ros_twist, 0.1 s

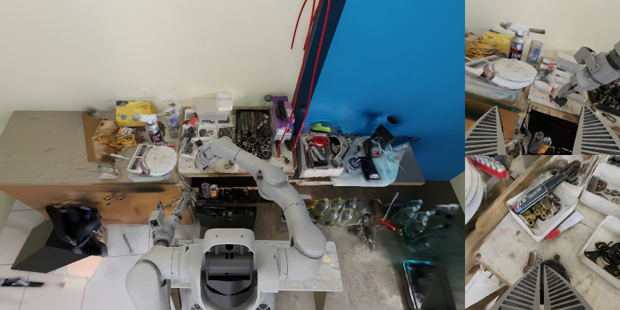R 608 168 43, 36 26 -90, 57 -82 -1, 1. L 332 264 186, 92 0 -39, 13 -94 30, 119. Camera -146 -9 1354, 52 0 -85, 0 -100 0

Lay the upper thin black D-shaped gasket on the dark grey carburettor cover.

right_twist: {linear: {x: 0.000, y: 0.000, z: 0.000}, angular: {x: 0.00, y: 0.00, z: 0.00}}
right_gripper: {position: 0.000}
left_twist: {linear: {x: 0.000, y: 0.000, z: 0.000}, angular: {x: 0.00, y: 0.00, z: 0.00}}
left_gripper: {position: 0.119}
